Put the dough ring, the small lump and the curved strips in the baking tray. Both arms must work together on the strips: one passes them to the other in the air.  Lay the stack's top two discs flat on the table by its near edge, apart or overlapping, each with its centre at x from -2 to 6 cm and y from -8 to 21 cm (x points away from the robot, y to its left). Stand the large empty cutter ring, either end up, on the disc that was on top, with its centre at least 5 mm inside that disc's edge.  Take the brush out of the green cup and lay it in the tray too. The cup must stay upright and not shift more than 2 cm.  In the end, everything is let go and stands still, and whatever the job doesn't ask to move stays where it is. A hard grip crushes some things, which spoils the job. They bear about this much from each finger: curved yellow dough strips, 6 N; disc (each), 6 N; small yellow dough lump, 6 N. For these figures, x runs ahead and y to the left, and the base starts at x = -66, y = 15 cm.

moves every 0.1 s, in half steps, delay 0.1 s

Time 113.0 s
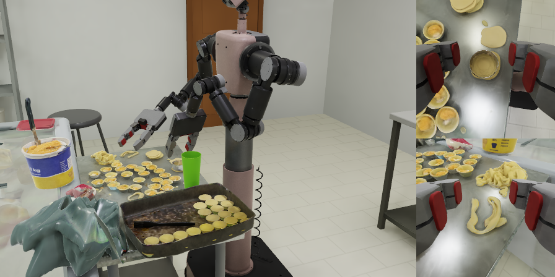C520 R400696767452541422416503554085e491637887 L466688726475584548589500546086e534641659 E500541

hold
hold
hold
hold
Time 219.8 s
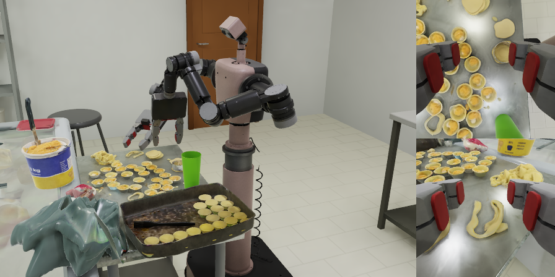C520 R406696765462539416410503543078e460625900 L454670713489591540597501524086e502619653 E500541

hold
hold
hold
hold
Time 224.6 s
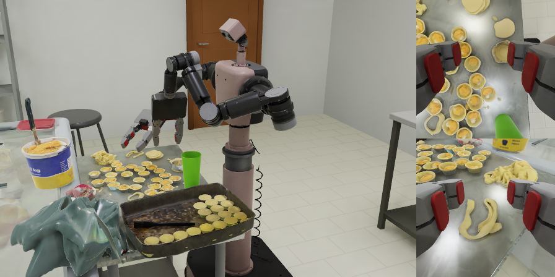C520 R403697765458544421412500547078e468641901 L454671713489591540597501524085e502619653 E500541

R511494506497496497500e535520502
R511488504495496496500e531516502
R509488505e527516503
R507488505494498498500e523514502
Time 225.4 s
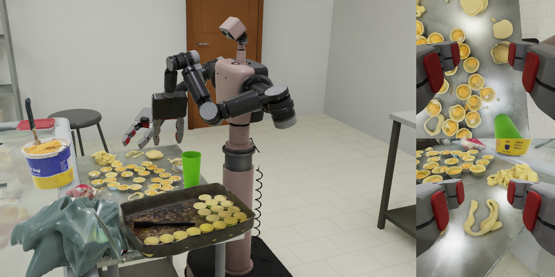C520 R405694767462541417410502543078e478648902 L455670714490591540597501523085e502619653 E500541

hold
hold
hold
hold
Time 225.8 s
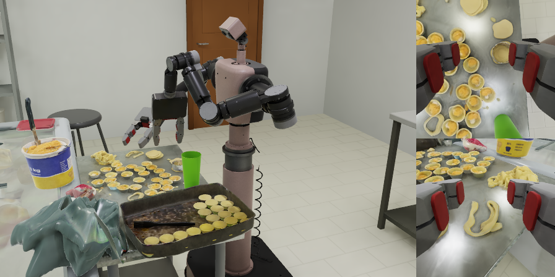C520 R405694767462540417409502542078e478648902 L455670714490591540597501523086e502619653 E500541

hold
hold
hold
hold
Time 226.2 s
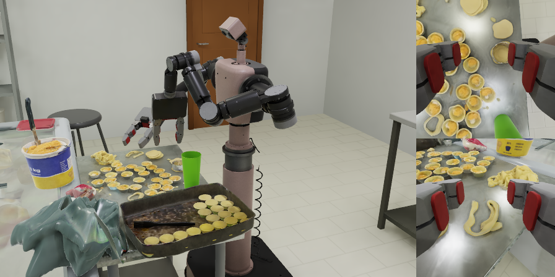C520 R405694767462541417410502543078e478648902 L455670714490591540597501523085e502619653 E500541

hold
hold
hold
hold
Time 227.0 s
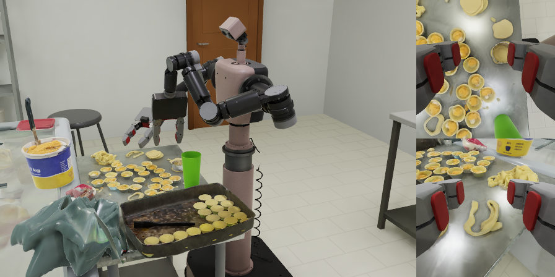C520 R405694767462541417410502543078e478648902 L455670714490591540597501523086e502619653 E500541

hold
hold
hold
hold
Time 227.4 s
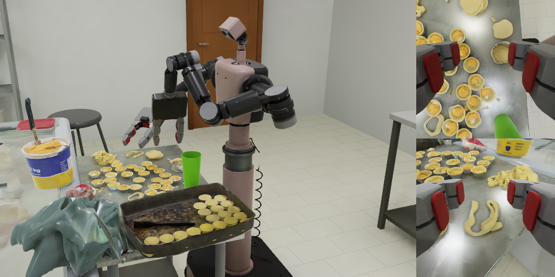C520 R405694767462541417410502543078e478648902 L455670714490591540597501523084e502619653 E500541

hold
hold
hold
hold
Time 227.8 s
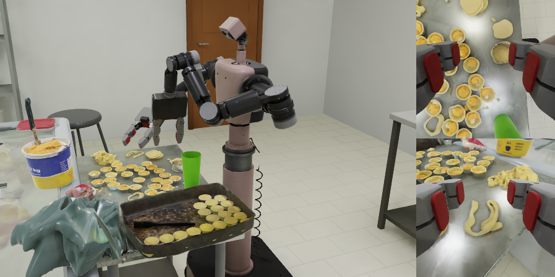C520 R405694767462541417410502543078e478648902 L455670714490591540597501523086e502619653 E500541

hold
hold
hold
hold
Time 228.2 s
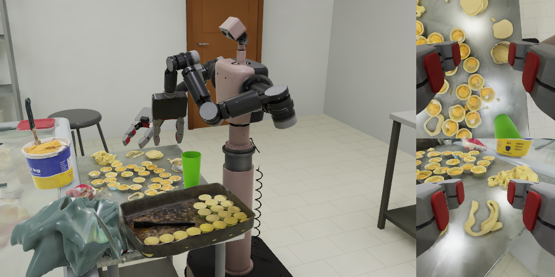C520 R405694767462541417410502543078e478648902 L455670714490591540597501523086e502619653 E500541

hold
hold
hold
hold
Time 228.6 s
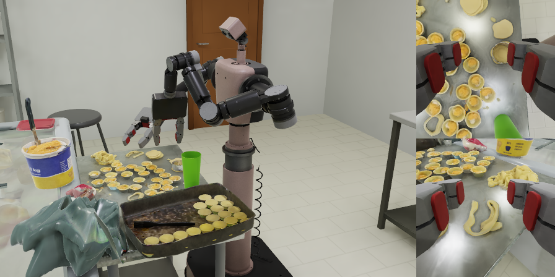C520 R405694767462541417410502543078e478648902 L455670714490591540597501523085e502619653 E500541

hold
hold
hold
hold
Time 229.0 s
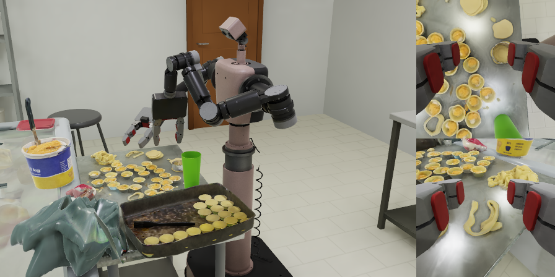C520 R405694767462541417410502543078e478649902 L455670714490591540597501523085e502619653 E500541

R497512501e508514494
R498542499e521538484
R501562496e529552476
R506550494e524542479
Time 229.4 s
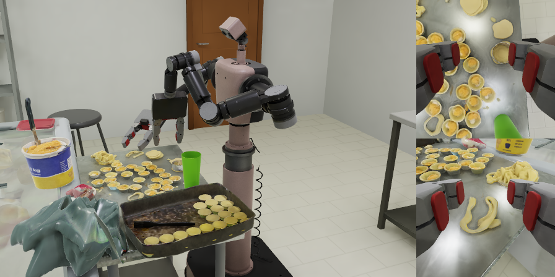C520 R405699767461540417410501543078e480652901 L455670714490591540597501523085e502619653 E500541

R503520497e512518489
hold
hold
hold
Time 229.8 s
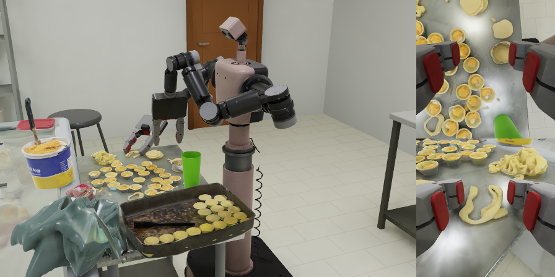C520 R406705766462541417410503543078e483657898 L455670714490591540597501523086e502619653 E500541

hold
R501502498
R501504498498500499500
hold
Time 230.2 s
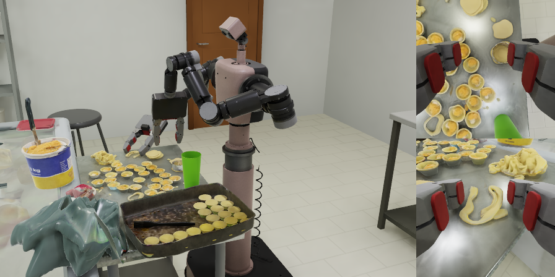C520 R406704766462540417409503542078e483658898 L455670714490591540597501523085e502619653 E500541

R500502500
R500504500
R500504500
R500504500
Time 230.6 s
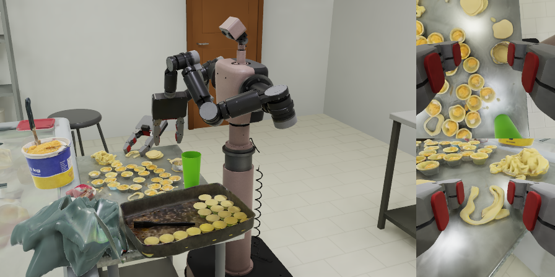C520 R406705766462540416409502542078e484659897 L455670714490591540597501523086e502619653 E500541

R500500500
R500500500
hold
hold
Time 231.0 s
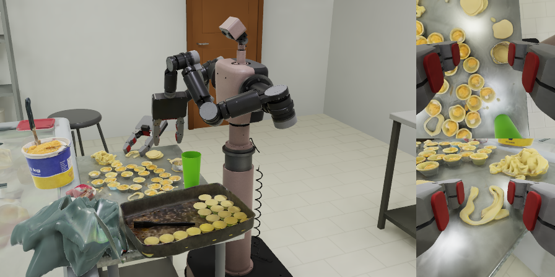C520 R406705766462539416409503542078e485659897 L455670714490591540597501523085e502619653 E500541

hold
R499502502500500500495
R499502502502500501495
R500502500502500501496
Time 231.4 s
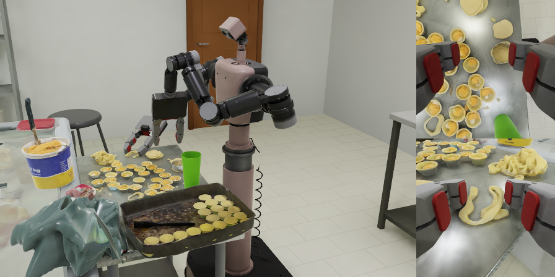C520 R405705766462539417410503543070e485660897 L455670714490591540597501523085e502619653 E500541

R502502501500500500492
hold
R499500502500500500493
R500500500500500500493
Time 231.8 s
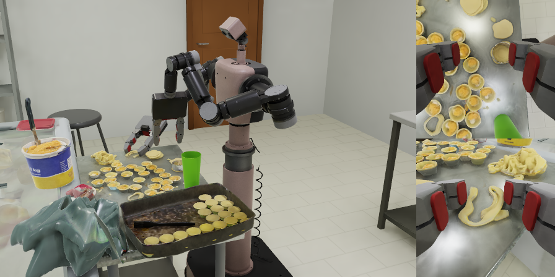C520 R405705766461540417410502543062e485659897 L455670714490591540597501523086e502619653 E500541

hold
hold
hold
R492484497
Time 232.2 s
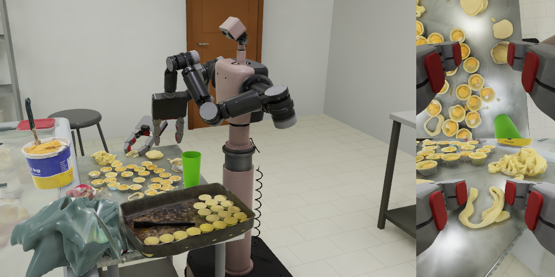C520 R405705766461540417410502543059e484659897 L455670714490591540597501523085e502619653 E500541

R486468497
R486442497
R491424497
R494436498
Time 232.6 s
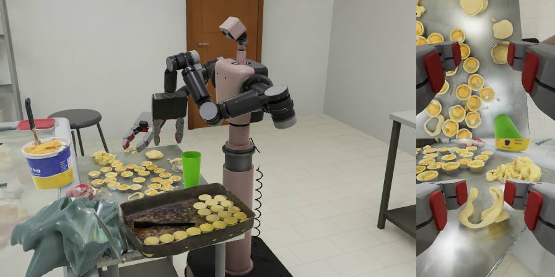C520 R403697766462540417410504543058e479653900 L455670714490591540597501523085e502619653 E500541

R498454499
R500476500
R500494500
hold
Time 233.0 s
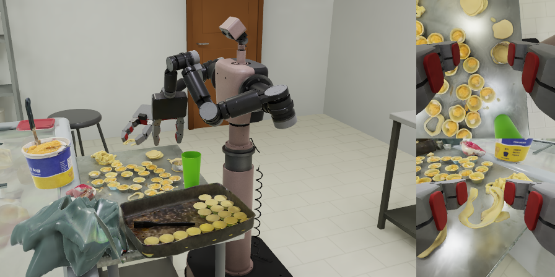C520 R403689766462540417410503543058e474644903 L455670714490591540597501523085e502619653 E500541

hold
hold
hold
hold
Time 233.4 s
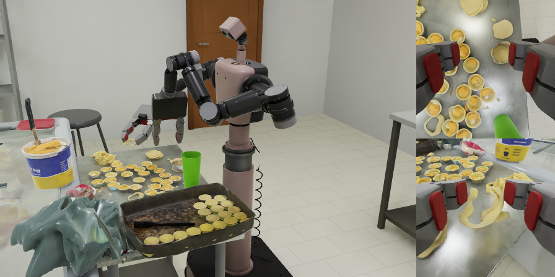C520 R403689766462540417410503543058e474644902 L455670714490591540597501523085e502619653 E500541

hold
hold
hold
hold
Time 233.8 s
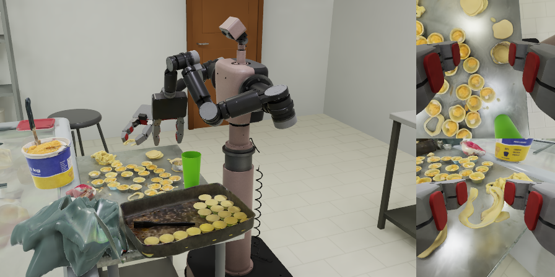C520 R403689766462540417410503543058e474644902 L455670714490591540597501523086e502619653 E500541

hold
hold
R509500493500496500500
R518498485500490500500
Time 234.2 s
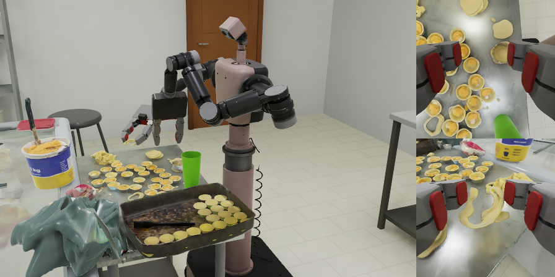C520 R403689765462540417409503542058e474644902 L455670714490591540597501523085e502619653 E500541

R521498482500488500500
R519498483500490500500
R519498481500490500500
R519498481500488500500
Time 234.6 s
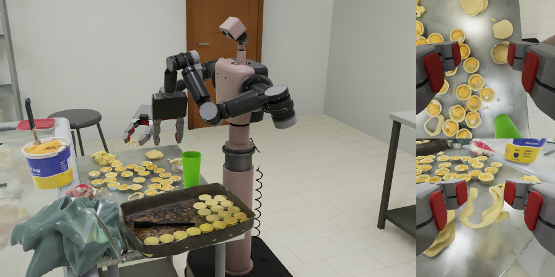C520 R408689762469540414406502535058e473646901 L455670714490591540597501523086e502619653 E500541

R513498488500492500500
R513498488499494502500
R519498483499490502500
R521498482500488500500
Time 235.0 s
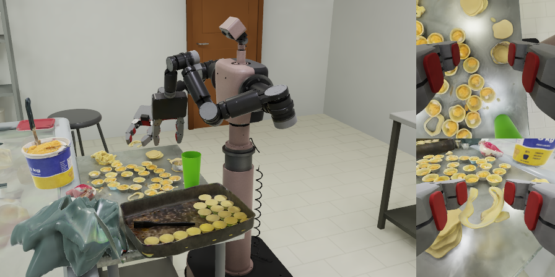C520 R411689759475540412404502529058e472648899 L455670714490591540597501523084e502619653 E500541

R519498481500490500500 L500500500500502500505
R519498481500490500500
R519498481500488500500
R519498481500488500500
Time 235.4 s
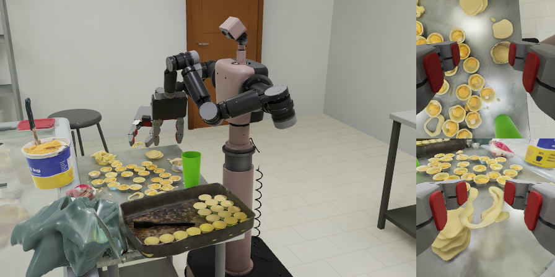C520 R416689755482541410402502520058e469649896 L455670714490591540597501523085e502619653 E500541

R519498481498488499500
R521498482498488499500
R521498482500490500500
R519498481500490500500
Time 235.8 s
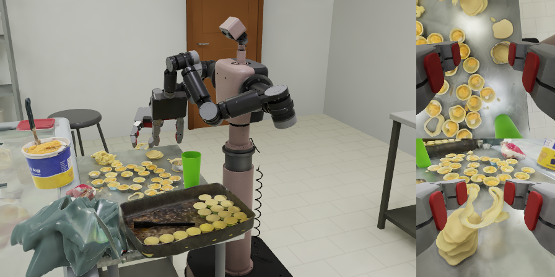C520 R420689751490540409401502512058e466651893 L455670714490591540597501523086e502619653 E500541

R519498481500488500500
R519498481500488500500
R519498481500488500500
R521498482500488500500
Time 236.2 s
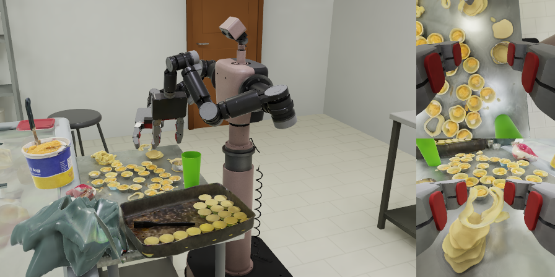C520 R425690748498541409400502503058e463651889 L455670714490591540597501523085e502619653 E500541

R522496480500490500500
R522498480499490502500
R521498482499488502500
R519498481500488500500
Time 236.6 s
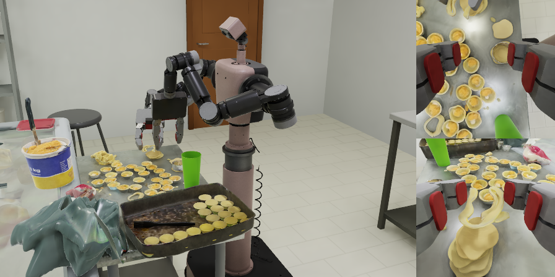C520 R430689744505541409400502495058e460652885 L455670714490591540597501523086e502619653 E500541

R520498479500488500500
R522498480500488500500
R521498482500488500500
R519498481500488500500
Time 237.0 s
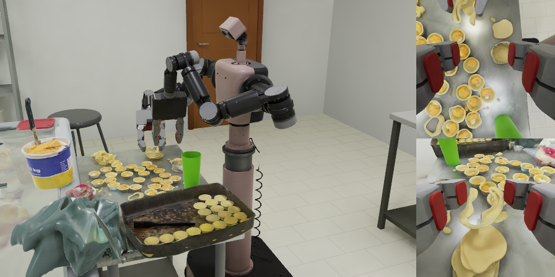C520 R434690740514541410401502486058e456652880 L455670714490591540597501523085e502619653 E500541

R520498479500490500500
R513496488498494499500
R513494488498494499500
R516494484500492500500
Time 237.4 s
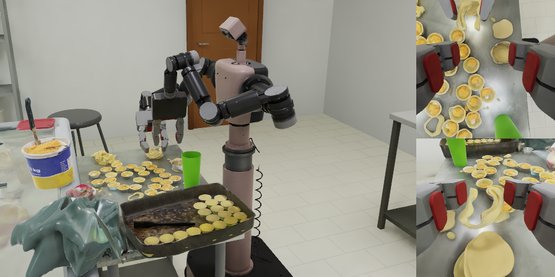C520 R438690737520541411402502480058e453652876 L455670714490591540597501523085e502619653 E500541

R521492482500490500500
R521492482500490500500
R521492482500490500500
R519490483500492500500
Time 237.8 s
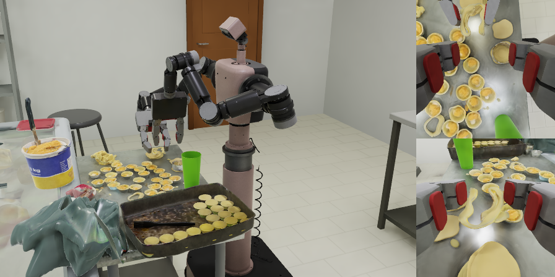C520 R442688733526540412404503473058e451652872 L455670714490591540597501523086e502619653 E500541

R516492484500492500500
R524474479499492502500
R531452473499494502500
R524454479
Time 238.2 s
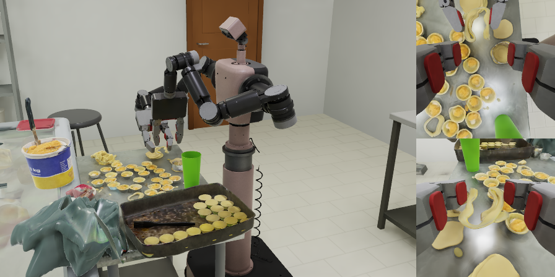C520 R447684729530541414405503468058e448650867 L455670714490591540597501523085e502619653 E500541

R515466486
R508482494
R503496499
hold
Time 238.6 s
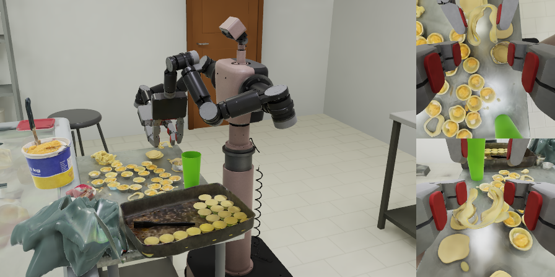C520 R450678727532540414406502466058e446647866 L455670714490591540597501523085e502619653 E500541

hold
hold
hold
hold
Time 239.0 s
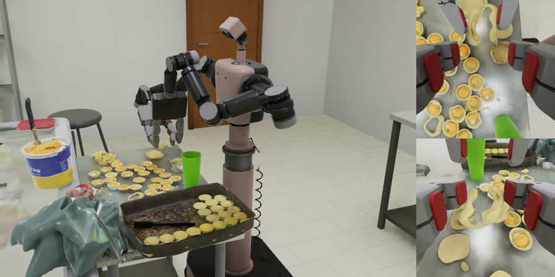C520 R450678727532540414406502466058e446647866 L455670714490591540597501523085e502619653 E500541

hold
L498508506
L495518513
L496516511
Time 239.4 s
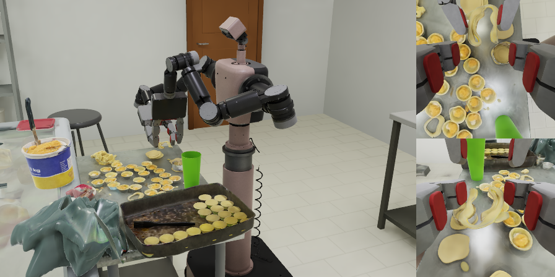C520 R450678727532540414406502466058e446647866 L454671715489591540597501523086e502619653 E500541

L496518511
L493520513500498500500
L495522515
L495520513
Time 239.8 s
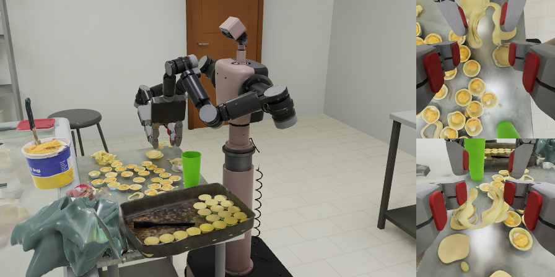C520 R450678727532540414406502466058e446647866 L453676717489591540597501523086e502622654 E500541

L496518511
L497512508
L498512506
L498514506
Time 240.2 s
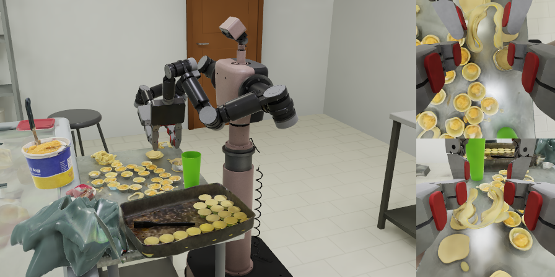C520 R450678727532540414406502466058e446647866 L452679719489591540597501524085e502624656 E500541

L497514508
L498512506
L498510506
L498510506
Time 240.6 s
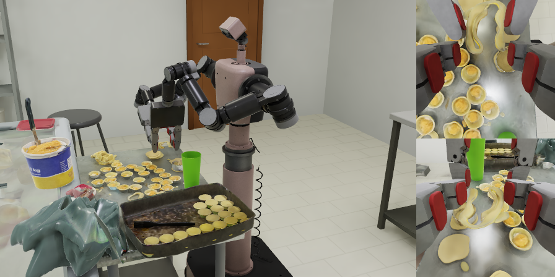C520 R450678727532540414406502466058e446647866 L451682720489591540597501524086e502625656 E500541

L499508504e501500490
L499508504e500498489
L499508502
L499506502
